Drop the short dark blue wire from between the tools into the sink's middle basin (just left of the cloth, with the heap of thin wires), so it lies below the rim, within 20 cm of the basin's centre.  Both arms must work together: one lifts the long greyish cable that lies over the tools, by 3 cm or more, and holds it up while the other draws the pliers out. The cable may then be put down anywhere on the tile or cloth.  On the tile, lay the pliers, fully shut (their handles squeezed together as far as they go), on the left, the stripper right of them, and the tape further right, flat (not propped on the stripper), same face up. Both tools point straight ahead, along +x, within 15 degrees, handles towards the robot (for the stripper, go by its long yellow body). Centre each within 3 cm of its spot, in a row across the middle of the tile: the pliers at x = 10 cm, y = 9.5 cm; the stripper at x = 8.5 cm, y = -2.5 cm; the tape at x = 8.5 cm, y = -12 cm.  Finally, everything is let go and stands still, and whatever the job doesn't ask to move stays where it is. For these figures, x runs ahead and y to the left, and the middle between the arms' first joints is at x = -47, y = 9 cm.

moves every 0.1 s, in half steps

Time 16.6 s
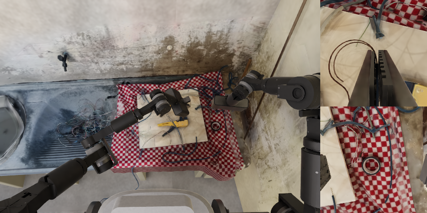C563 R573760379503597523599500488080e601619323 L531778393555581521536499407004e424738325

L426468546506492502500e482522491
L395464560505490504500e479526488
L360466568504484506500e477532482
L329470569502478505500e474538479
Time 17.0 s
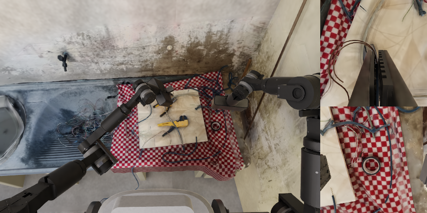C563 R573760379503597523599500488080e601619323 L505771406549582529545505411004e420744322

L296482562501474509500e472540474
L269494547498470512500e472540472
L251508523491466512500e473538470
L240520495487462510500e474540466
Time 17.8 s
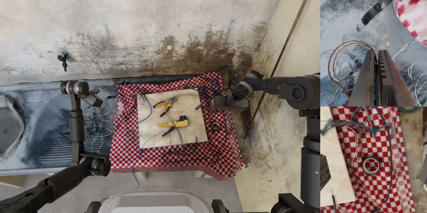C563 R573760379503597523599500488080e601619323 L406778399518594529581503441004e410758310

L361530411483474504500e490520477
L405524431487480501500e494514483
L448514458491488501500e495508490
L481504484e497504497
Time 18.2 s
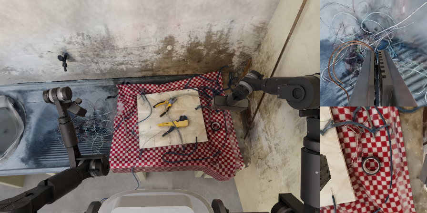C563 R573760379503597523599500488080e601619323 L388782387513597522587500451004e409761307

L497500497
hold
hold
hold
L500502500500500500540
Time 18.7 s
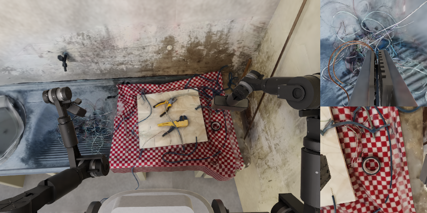C563 R573760379503597523599500488080e601619323 L388782386513597522587500452011e409761307

L500500500500500500540
L500500500500500500540
L500500500500500500540
L500500500500500500526
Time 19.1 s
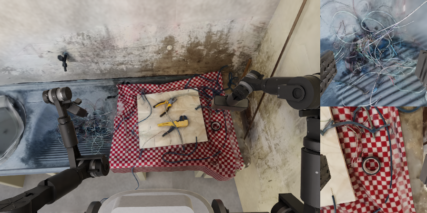C563 R573760379503597523599500488080e601619323 L388782386513597522587500452076e409761307

L500500500500500500507
hold
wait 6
R471512508501488498500e489514513
R394540525498458495500e463556546
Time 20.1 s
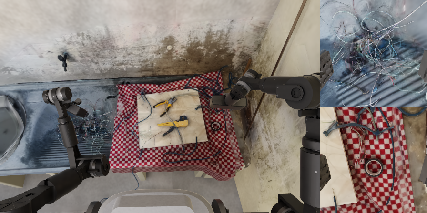C563 R568761381502597524600498496080e598623325 L388782386513597522587500452080e409761307

R301570532495430496500e434606575
R239590520494420500500e413646584
R239588499494428504500e412660571
R274574485495444509500e423646549
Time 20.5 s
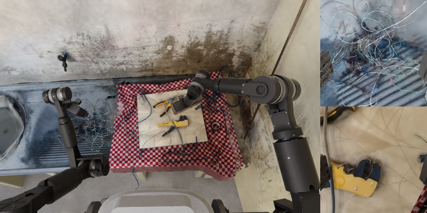C563 R525775386493598521589497545080e585646339 L388782386513597522587500452080e409761307

R362550480494468504500e447598525
R441522486497488503500e477544508
R485508494
hold
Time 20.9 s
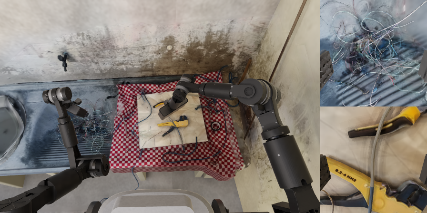C563 R507781383488598517582500558080e578659342 L388782386513597522587500452080e409761307

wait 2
R499506502500504500495
R497514503500508500495
R497516503500508500492
R497516501500508500492
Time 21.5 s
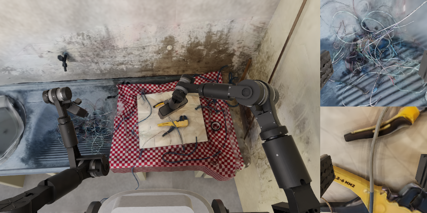C563 R507783384489598518585500553071e577660342 L388782386513597522587500452080e409761307

R497518503500508500492e503526508
R497518503500508500492e505532508
R496520499497506501492
R498522499498502499492
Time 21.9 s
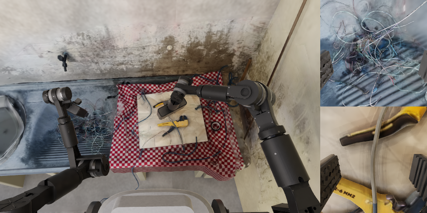C563 R506787385490598518587500549060e576665343 L388782386513597522587500452080e409761307

R498518499500502500492
R500516500500502500492
R500516500500500500492e510526506
R500516500500500500492e514530508
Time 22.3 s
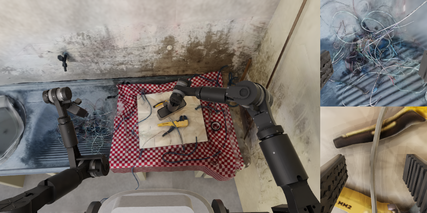C563 R506790385490598519587499550048e576668344 L388782386513597522587500452080e409761307

R495514496499502502492
R499508497500500500492
R501502498500500500492
R500500500500500500492
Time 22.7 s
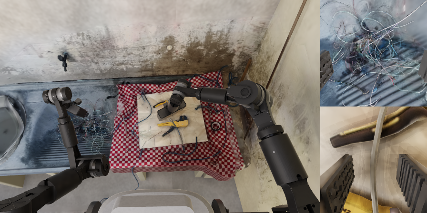C563 R506792385490598518587500549036e577670344 L388782386513597522587500452080e409761307

R500500500500500500492
R500502500500500500492
R500500500500500500492
R500500500500500500492
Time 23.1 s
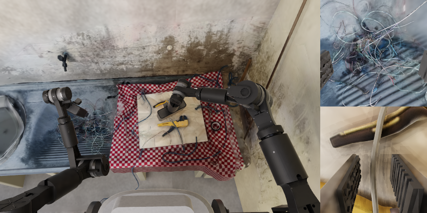C563 R506792385490598518587500549025e577670344 L388782386513597522587500452080e409761307

R500500500500500500492
R500500500500500500492
R500500500500500500492
R500500500500500500492
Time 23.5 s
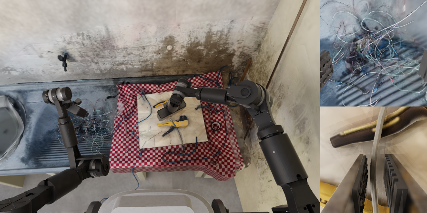C563 R506792385490598518587500549013e577670344 L388782386513597522587500452080e409761307

R500500500500500500494
R500500500500500500495
hold
hold
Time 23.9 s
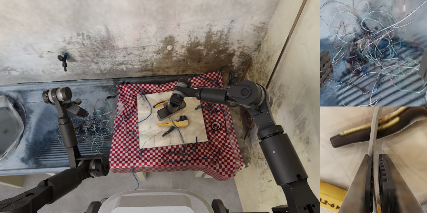C563 R506792385490598518587500549005e577670344 L388782386513597522587500452080e409761307

hold
hold
R502488501500500500495
R504476501500500500495
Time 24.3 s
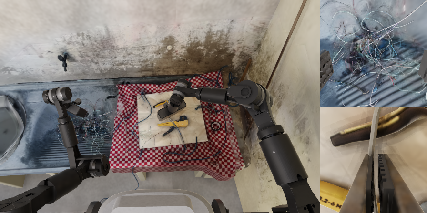C563 R506791385490598518587499549004e578670344 L388782386513597522587500452080e409761307

R502484501
R502482501e518502503
R502476501e523498502
R501484503499502502506
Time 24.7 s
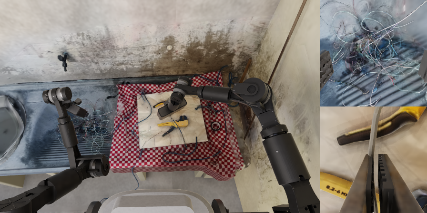C563 R506787385490598519587499549004e580669344 L388782386513597522587500452080e409761307

hold
hold
hold
hold
R508496501e506494500
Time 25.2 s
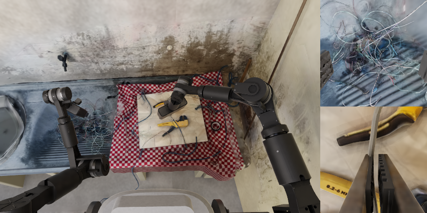C563 R507786385490598518587499549004e582668344 L388782386513597522587500452080e409761307

R528482505495504502500e524478499
R554464510489508506500e546458497
R577448517488512508500e565442493
R588432522489516513500e579432486
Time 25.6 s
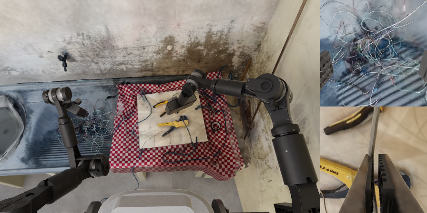C563 R518778386485598511590509543005e591659343 L388782386513597522587500452080e409761307

R590422522490518515500e585426480
R586420523490518515500e579432473
R573426522493518517500e571440472
R557440520497516514500e557452475
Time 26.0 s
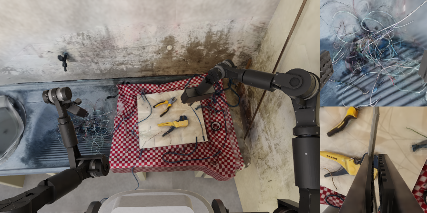C563 R533763389474596506593523530005e606647339 L388782386513597522587500452080e409761307

R536462512499510508500e534472483
R517484507e516488493
R506496500
hold
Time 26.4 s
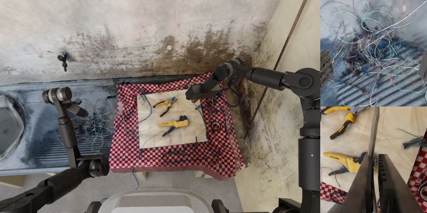C563 R536759390472596507593525527005e610643337 L388782386513597522587500452080e409761307

hold
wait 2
L512496509503504499500e501498503
L545488528505514498500e502494507
L591478548508524497500e502488516
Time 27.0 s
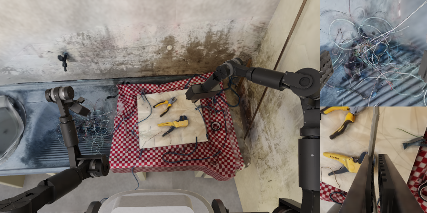C563 R536759390472596507593525527005e610643337 L395781390515596523584500446080e409760308

L635468561510536495500e506480524
L671464558510546495500e508474529
L704464543508550495500e510470534
L723468518507554494500e512466535
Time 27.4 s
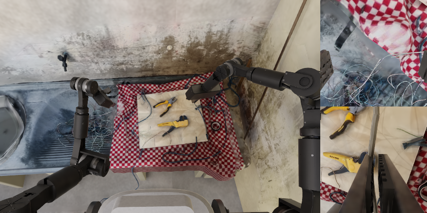C563 R536759390472596507593525527005e610643337 L433774401528593523561501421080e410755314

L725476491501556496500e513462537
L717490462498552499500e518460537
L701502437496550500500e519460533
L673516419492544503500e518460531
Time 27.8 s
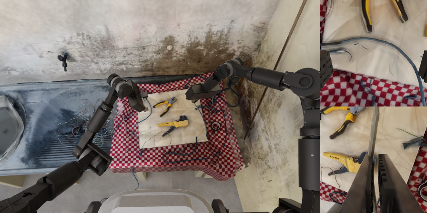C563 R536759390472596507593525527005e610643337 L474772393536593510530498405080e413748320

L639528415489538506500e520462527
L608534416488532508500e519466522
L578532427491522507500e515472517
L552526445493516506500e510480513
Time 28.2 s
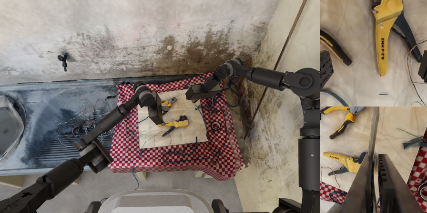C563 R536759390472596507593525527005e610643337 L500779374533594493506490401080e417741325

L525516469496508505500e508486507
L508506490e503494503
hold
hold
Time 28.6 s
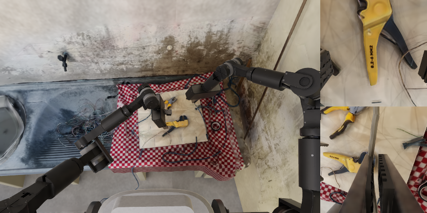C563 R536759390472596507593525527005e610643337 L502781372531595491504489401080e417740326

hold
hold
L500506500500500500460
L500514500500500500460
L500518500500500500472
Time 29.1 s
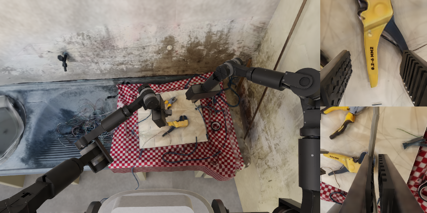C563 R536759390472596507593525527005e610643337 L503782372531595491505489401043e417740326

L501518498500500500490e483492511
L500518500500500500495e480490512
L494518504
L497520501
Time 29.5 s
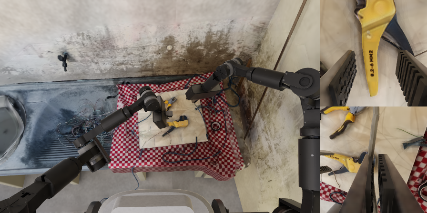C563 R536759390472596507593525527005e610643337 L503785372532594491504489401037e415740327

L498522499
L498526499
L500526500
L501516498
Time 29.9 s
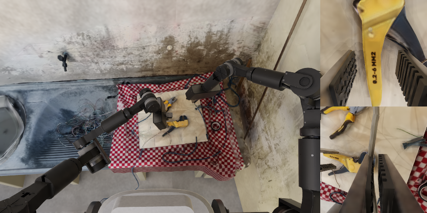C563 R536759390472596507593525527005e610643337 L503790372532594491504489401037e415741326

L499512497
L500514500
L498510499500500500464e494496504
L498504499499500502464
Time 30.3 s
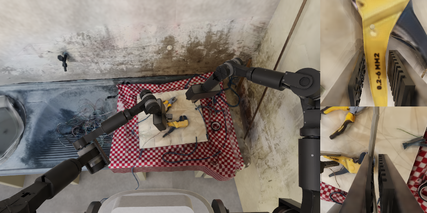C563 R536759390472596507593525527005e610643337 L503792371532594491504489401021e414742326

L497502501499500502480
L502500501500500500480
L500500500500500500480
L501490503509498488490
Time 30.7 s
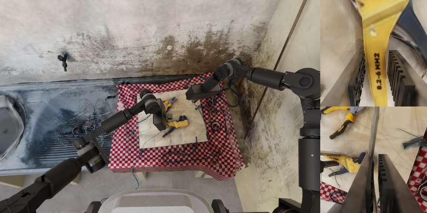C563 R536759390472596507593525527005e610643337 L504791372533594492504490401021e413742326

L505482504518498477490
L499484502519500473490
L497484501516500474490
L498488499516498474490
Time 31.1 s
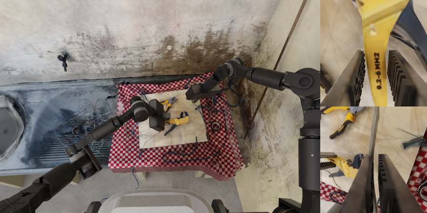C563 R536759390472596507593525527005e610643337 L505787373548587504504502400021e404750321

L500490500518498475490
L498494499518498475490
L500494500517498472490e472556440
L500494500516500474490e480556436
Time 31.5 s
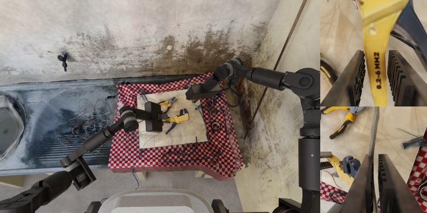C563 R536759390472596507593525527005e610643337 L506783374567572518507517402021e395762310

L503494499516498474490
L501498498508498484490
L498508495
L498502499
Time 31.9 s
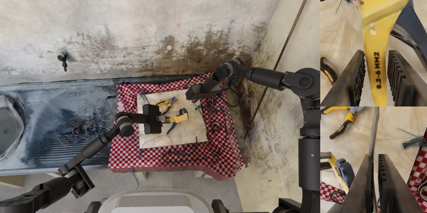C563 R536759390472596507593525527005e610643337 L506783374573565522510522403021e393767303

hold
hold
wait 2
L503500497494486504490
L508500495488472508490
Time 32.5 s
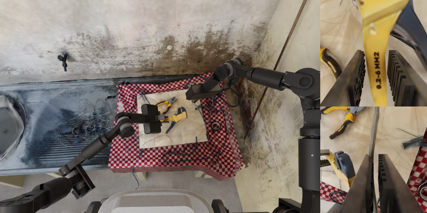C563 R536759390472596507593525527005e610643337 L504784375569568526518519404021e395768302

L514500492488470508490
L517500489486472508490
L516500491487472506490
L516498493487470506490
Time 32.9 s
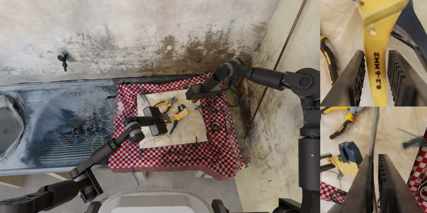C563 R536759390472596507593525527005e610643337 L506784374557574534539512409021e406769299

L516500493486470508490
L516498491486470508490e544486509
L518498492486470508490e542480514
L513498499487470510490
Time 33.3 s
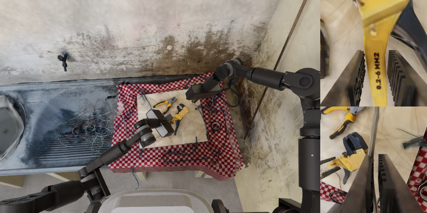C563 R536759390472596507593525527005e610643337 L508785372543582538560505420021e416767299

L516498498485470505490
L521498495485472500490
L522500498482472497490e528478517
L522500498481472493490e516476525
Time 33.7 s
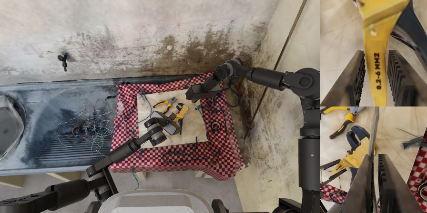C563 R536759390472596507593525527005e610643337 L512785372535587535576495436021e426763301

L517498507485472494490
L520502504483472493490
L524502505481472493490e515472527
L521502506481472493490e499466540
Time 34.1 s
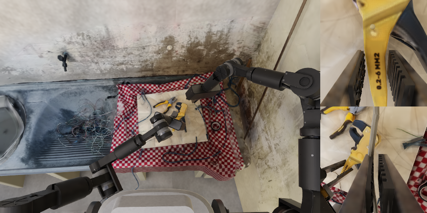C563 R536759390472596507593525527005e610643337 L517786372532590530588483456021e430758304

L515500512483472493490
L517500511483472493490
L518502509483472493490e500464539
L517502511485472494490
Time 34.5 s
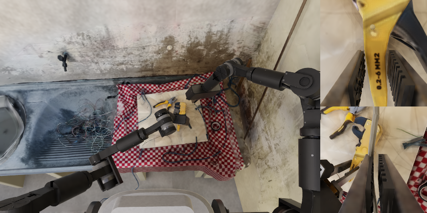C563 R536759390472596507593525527005e610643337 L520787374531592525594473479021e430752311

L511506511488480498490
L509510505492488499490
L503512503496494499490
L501516503
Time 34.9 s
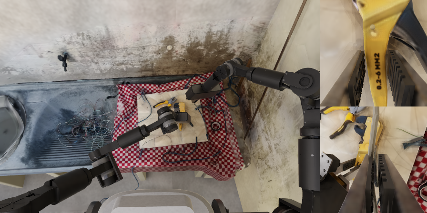C563 R536759390472596507593525527005e610643337 L522789375531592523595471489021e430749314

L500512500500500500514
L498504499500500500513
L500500500500500500507
hold
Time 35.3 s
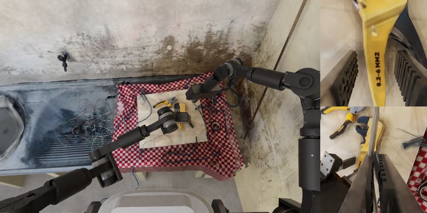C563 R536759390472596507593525527005e610643337 L522790375531592523595471489034e430749314

hold
hold
L498488499
L496476499
L497482501e490490515
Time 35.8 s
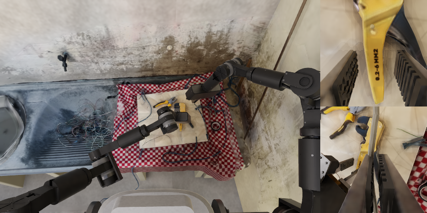C563 R536759390472596507593525527005e610643337 L522788374531592522595471489034e430748315

L497482501e487488516
L492476503
L497482503
L494484500500500500540
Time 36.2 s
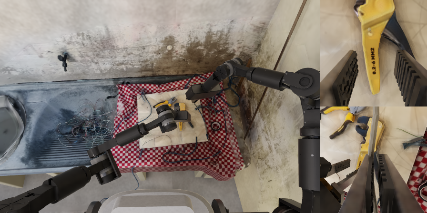C563 R536759390472596507593525527005e610643337 L521784374531592523595471488042e429747317

L489478496500500500540
L492484499502500501530
L492486499502500501510
L489478496e484492513
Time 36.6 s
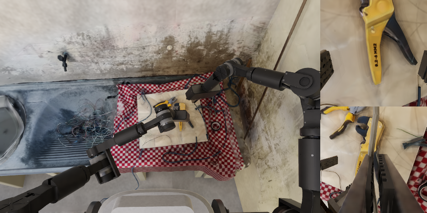C563 R536759390472596507593525527005e610643337 L519780374531592523595471488080e428746318

L493486497e487492512
L496496505
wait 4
L499500502e498500499
L498502506502506501500e497498503
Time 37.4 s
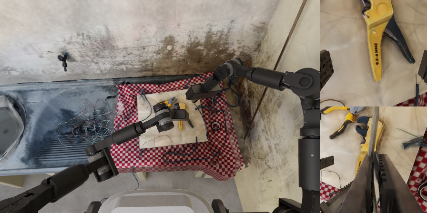C563 R536759390472596507593525527005e610643337 L519779374531592523595471487080e426745319

L496506511503514503500e495494507
L490508520504522506500e493488512
L488506525506526507500e492484514
L485506533506530507500e491480518
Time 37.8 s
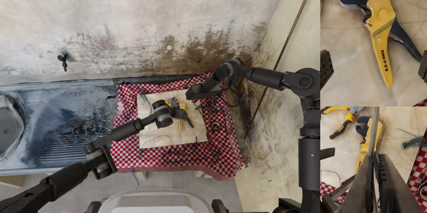C563 R536759390472596507593525527005e610643337 L517780378531593521592476468080e425743322

L484506535508532507500e490478520
L480506540508534507500e488476521
L479506543508538507500e489474522
L478502545510536508500e488472521
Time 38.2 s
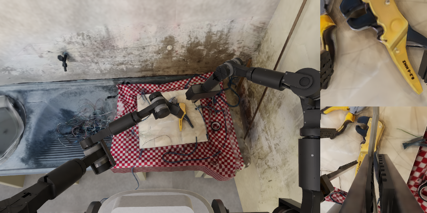C563 R536759390472596507593525527005e610643337 L514782385531593518580484442080e422738326

L478500545510536506500e488472521
L476498544509536504500e486474520
L477498543509534504500e486474520
L478496541509530504500e488474519
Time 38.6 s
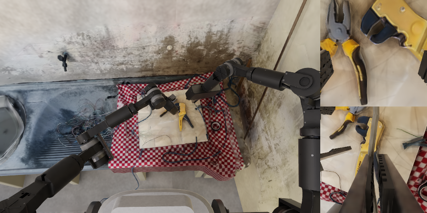C563 R536759390472596507593525527005e610643337 L509782394533593516561491421080e420733330

L479494537509526504500e490478515
L481492533508524501500e490480513
L485494526506520500500e492484510
L488496521504512501500e495488509
